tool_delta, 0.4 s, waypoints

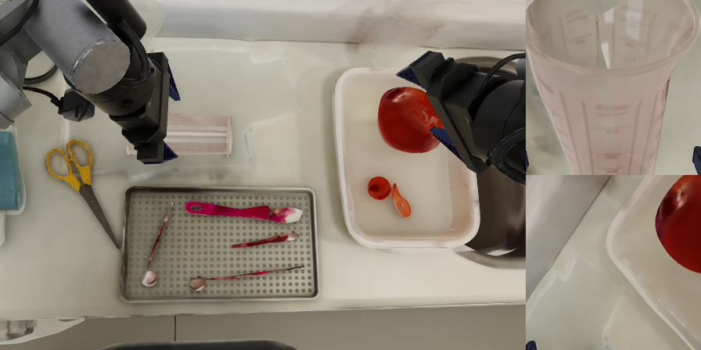R 281 595 272, -12 82 56, 63 50 -59, 91. L -35 775 292, 31 95 1, 0 -1 100, 92. Camera 837, 13 95 27, 99 -13 0

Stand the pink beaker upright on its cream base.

R500500500500500500501 L500499533501500500495
